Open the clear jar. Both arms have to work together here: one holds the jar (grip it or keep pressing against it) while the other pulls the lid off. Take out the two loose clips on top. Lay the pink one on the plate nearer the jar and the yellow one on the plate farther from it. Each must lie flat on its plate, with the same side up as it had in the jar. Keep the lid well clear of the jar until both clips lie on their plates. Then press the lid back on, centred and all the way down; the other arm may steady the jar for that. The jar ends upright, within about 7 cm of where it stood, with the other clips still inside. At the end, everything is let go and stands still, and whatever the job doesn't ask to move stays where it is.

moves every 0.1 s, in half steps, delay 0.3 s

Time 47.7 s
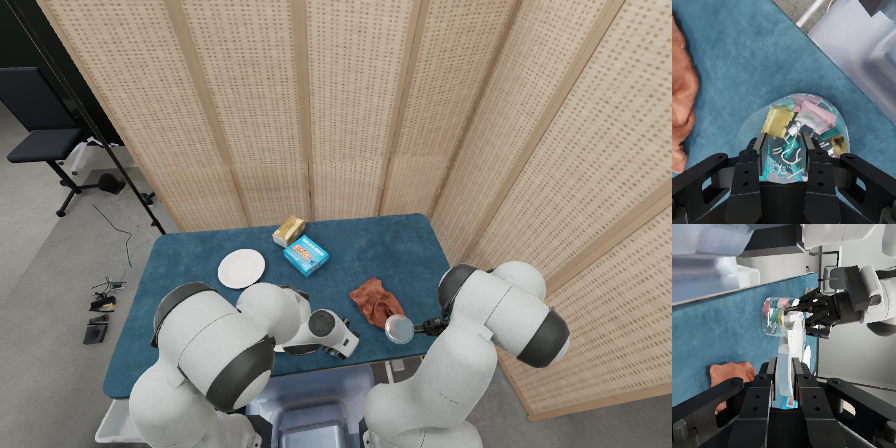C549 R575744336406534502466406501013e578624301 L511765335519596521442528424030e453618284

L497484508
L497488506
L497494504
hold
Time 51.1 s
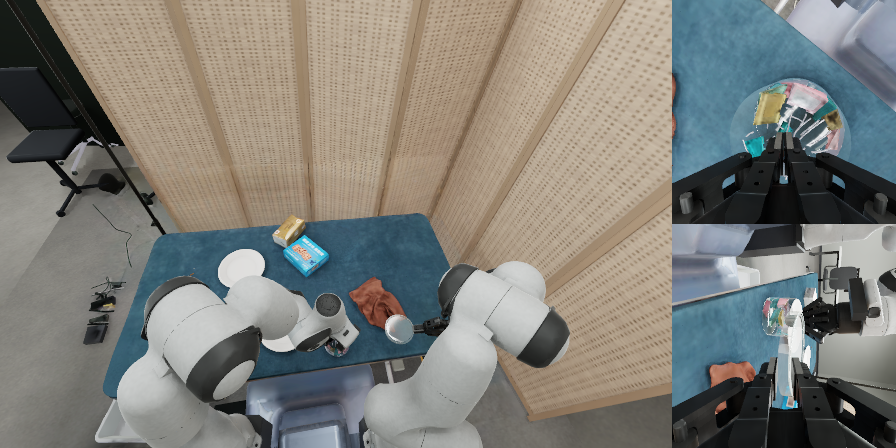C549 R575744336406534502466406501013e578624301 L508765337510599509432513428001e448617287

L513504506
L510504503
L506502503
hold
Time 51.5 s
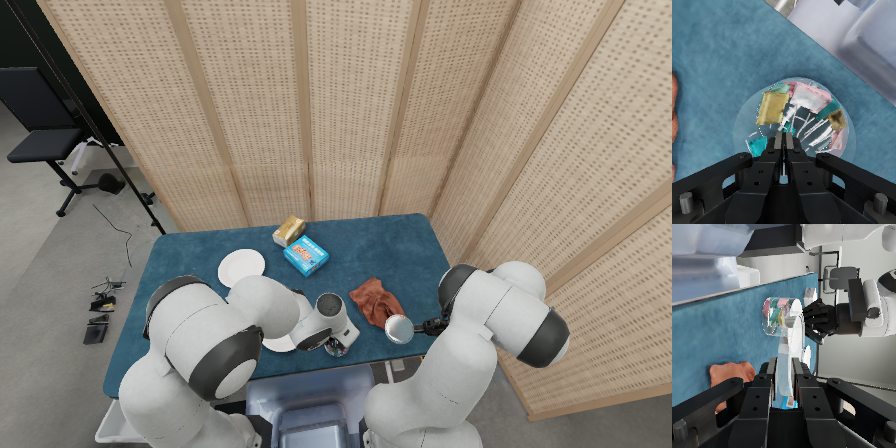C549 R575744336406534502466406501013e578624301 L509765338509599510431514429001e448617288

hold
hold
hold
L496498499
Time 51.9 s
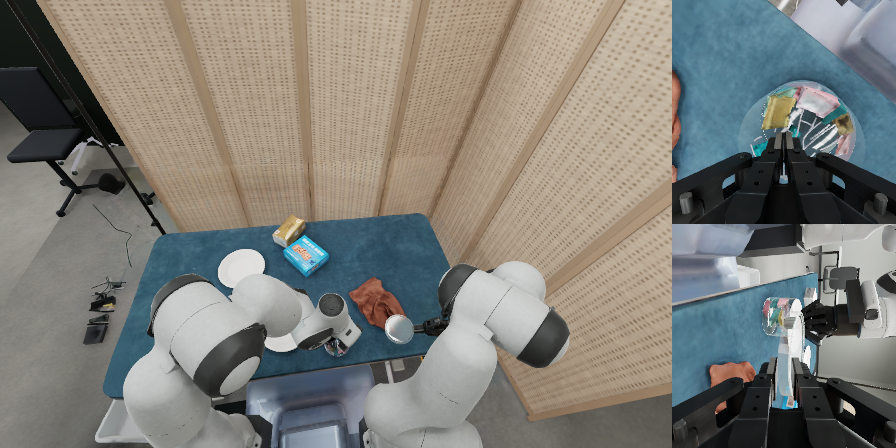C549 R575744336406534502466406501013e578624301 L510766338510599510431514429001e449618289

L496498499
L496498499
L496498499
L496498499
L499498494
L502496488
L502496484
L501496480
L500496474
L498496471
L496496471
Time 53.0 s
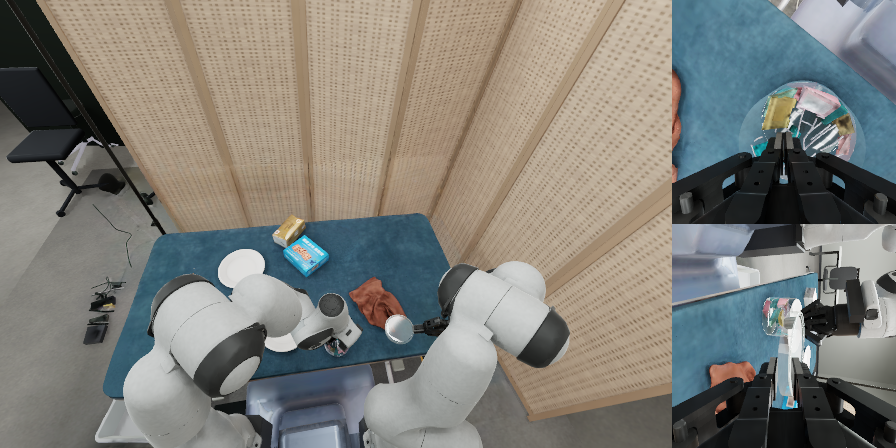C549 R575744336406534502466406501013e578624301 L510766338510599510431514429001e449618289

L494494471
L494492471
L492492471
L493490477
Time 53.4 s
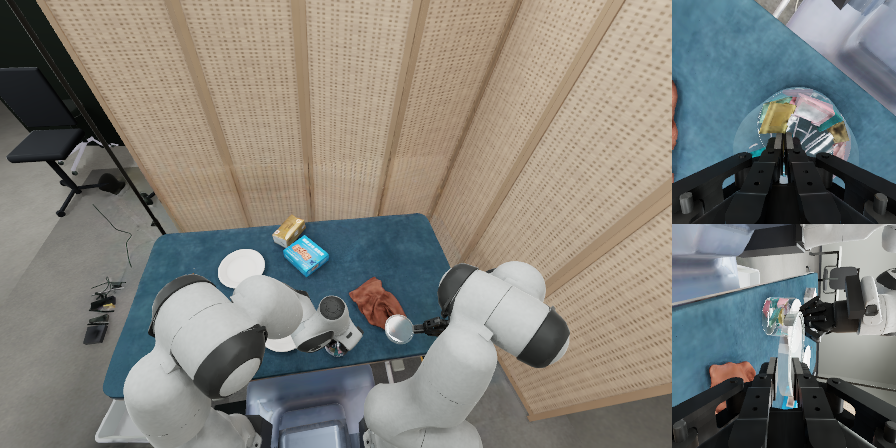C549 R575744336406534502466406501013e578624301 L511767336510599510431514429001e449618288

L493488481
L492486487
L492486489
L492488489
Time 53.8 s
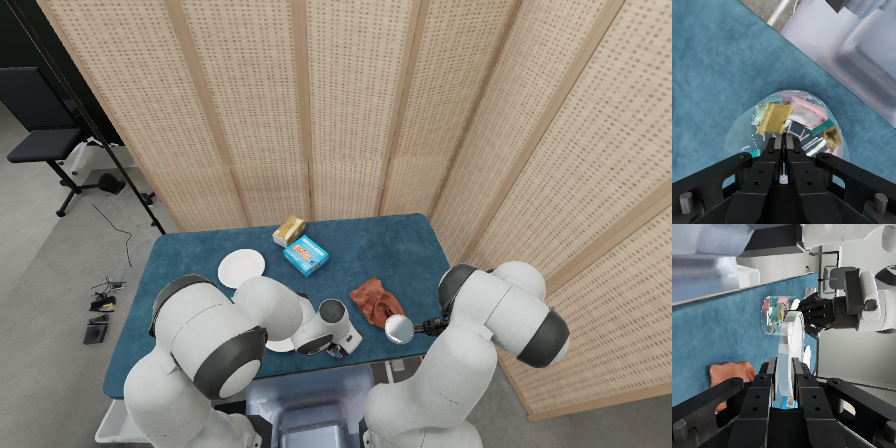C549 R575744336406534502466406501013e578624301 L511767333510599509431513429001e450618288

L492488489
L493488489
L495490493
L496494497
